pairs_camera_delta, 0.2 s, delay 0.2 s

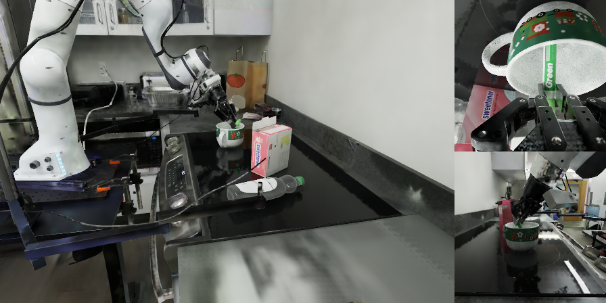R 29 -113 1140, 52 85 0, 49 -30 82, 17. Camera 423, 0 -93 -38

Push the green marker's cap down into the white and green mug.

position x=+1 y=+0 z=+3 rotation rx=+1.4 ry=-0.3 rz=-0.5 grip=+21
